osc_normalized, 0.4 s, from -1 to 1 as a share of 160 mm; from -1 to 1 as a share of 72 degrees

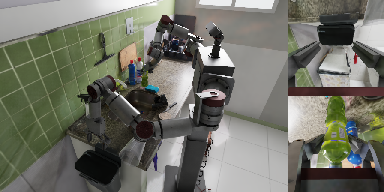R 423 -399 288, 42 -56 -71, 80 60 0, 58. L 547 476 303, 13 -5 -99, -93 33 -14, 81. Camera 218 1063 1040, 12 -82 -56, -99 -14 0

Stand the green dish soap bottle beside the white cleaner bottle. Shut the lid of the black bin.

[0.000, 0.000, 0.000, 0.004, 0.000, -0.001, -0.90, 0.000, 0.000, 0.000, 0.000, 0.000, 0.000, -1.00]
